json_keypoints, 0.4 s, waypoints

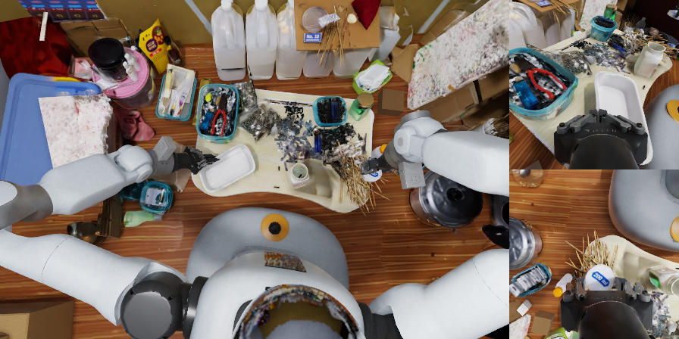R 382 -263 168, 0 0 -100, -25 97 0, 56. L 386 217 65, 32 -65 -69, -79 -58 18, 4. Camera 112 54 1128, 23 3 -97, 13 -99 0
{"right": {"points": [381.5, -262.8, 288.0, 391.4, -299.7, 168.0, 372.6, -225.6, 168.0]}, "left": {"points": [347.4, 294.6, 148.0, 376.5, 209.8, 67.4, 395.8, 223.9, 63.1]}}

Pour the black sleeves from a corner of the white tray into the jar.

{"right": {"points": [381.6, -262.7, 288.0, 386.5, -279.8, 168.0, 377.7, -245.5, 168.0]}, "left": {"points": [349.9, 298.1, 131.9, 379.4, 214.3, 50.5, 395.0, 226.1, 46.5]}}
